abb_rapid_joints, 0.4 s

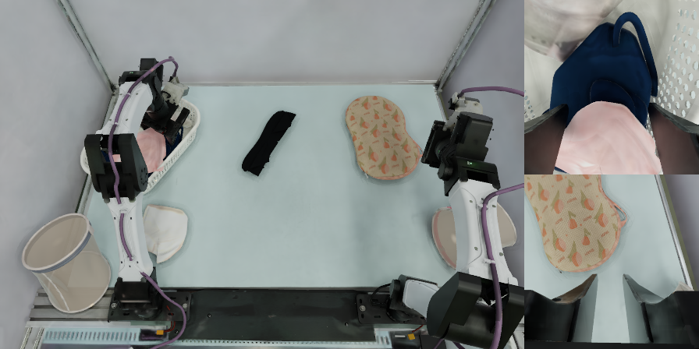R joints -15 67 59 -29 0 0, 332 -391 217, 78 -19 -60, -24 -97 0, 28. L joints 1 132 121 -63 -1 28, 483 339 91, 27 3 -96, -43 -89 -15, 84. Camera -174 1 963, 51 3 -86, 2 -100 -2
T_ROB_R: MoveAbsJ [-14.6,67.1,58.7,-28.8,0.0,-0.2], vmax, fine, tool0;
T_ROB_R: g_MoveTo 28.0;
T_ROB_L: MoveAbsJ [0.6,132.3,120.7,-63.2,-1.5,28.5], vmax, fine, tool0;
T_ROB_L: g_MoveTo 84.1;

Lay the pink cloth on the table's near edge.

T_ROB_R: g_MoveTo 27.9;
T_ROB_L: MoveAbsJ [0.7,132.8,121.1,-63.5,-1.2,28.7], vmax, fine, tool0;
T_ROB_L: g_MoveTo 84.2;
